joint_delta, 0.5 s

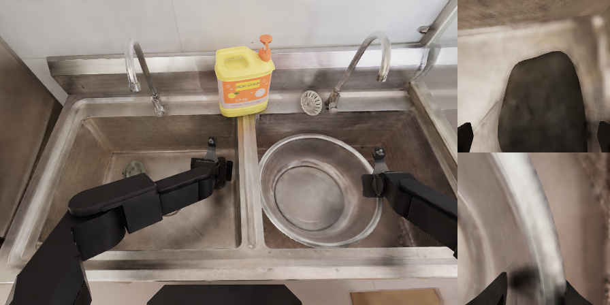R joints -57 62 93 -79 -85 -26 37, 448 -480 96, 33 -18 -93, -6 -98 17, 34. L joints 54 -8 -90 61 83 49 -30, 545 25 43, 48 -5 -87, -11 -99 0, 92. Camera 154 -41 836, 50 1 -87, -1 -100 -2

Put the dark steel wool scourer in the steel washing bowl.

R502500498495499506494495 L485514501456502471512501
